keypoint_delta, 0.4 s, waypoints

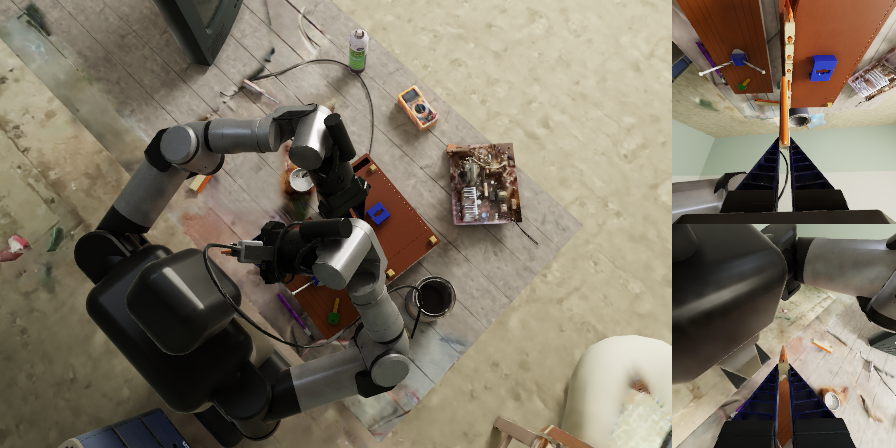R -197 1054 181, -79 61 9, 1 -14 99, 14. L 44 1143 262, 32 86 -40, 79 -1 61, 14. Camera 1451, -1 97 22, 100 1 0

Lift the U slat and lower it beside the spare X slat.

R578503530541538508549551479 L412490546493495482515494500
